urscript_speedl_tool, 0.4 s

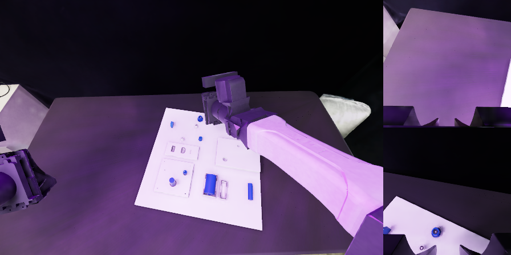R 72 467 340, -22 61 76, 96 0 27, 34. L -323 372 80, -15 75 64, 97 0 23, 24. Camera 554, 0 85 52, 100 0 0

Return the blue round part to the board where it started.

speedl(in_tool([-0.050, -0.057, 0.051, 0.00, -0.12, -0.04]), a=5) # right
rq_move(139) # right
speedl(in_tool([0.000, 0.000, 0.000, 0.00, 0.00, 0.00]), a=5) # left
rq_move(171) # left
